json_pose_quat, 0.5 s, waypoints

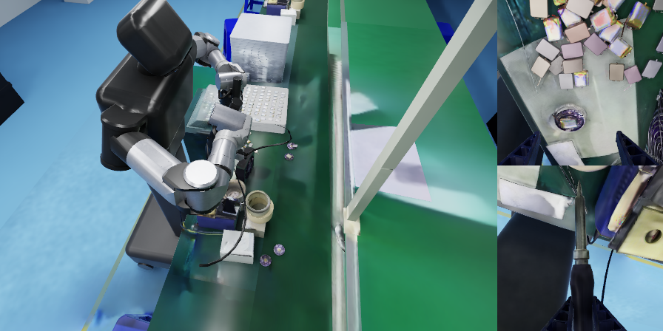R 164 -88 219, -31 -2 -95, 34 -94 -9, 16. L 171 196 105, -5 -20 -98, 98 -22 0, 62. Camera 429 -646 1048, -11 59 -80, 98 19 0
{"right": {"position": [0.164, -0.088, 0.219], "rotation": [0.016, -0.971, -0.179, 0.156], "gripper": 0.016}, "left": {"position": [0.171, 0.196, 0.105], "rotation": [0.064, 0.777, 0.621, -0.081], "gripper": 0.062}}

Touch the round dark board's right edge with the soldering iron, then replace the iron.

{"right": {"position": [0.162, -0.138, 0.247], "rotation": [0.010, -0.988, -0.035, 0.152], "gripper": 0.001}, "left": {"position": [0.154, 0.155, 0.085], "rotation": [0.067, 0.770, 0.629, -0.083]}}
